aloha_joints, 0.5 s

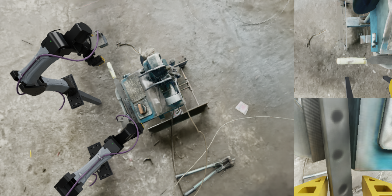R joints 20 71 38 -21 6 -77, 298 -142 815, 58 10 -81, 81 5 59, 31. L joints 13 78 99 -83 6 11, 279 275 1031, 47 -1 -88, -1 -100 1, 93. Camera 356 -130 1962, 5 11 -99, 91 -41 0
[0.219, 1.358, 1.720, -1.452, 0.111, 0.199, 1.00, 0.342, 1.239, 0.658, -0.369, 0.100, -1.345, 0.33]

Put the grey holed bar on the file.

[0.219, 1.358, 1.720, -1.452, 0.111, 0.199, 1.00, 0.343, 1.277, 0.621, -0.338, 0.118, -1.330, 0.32]
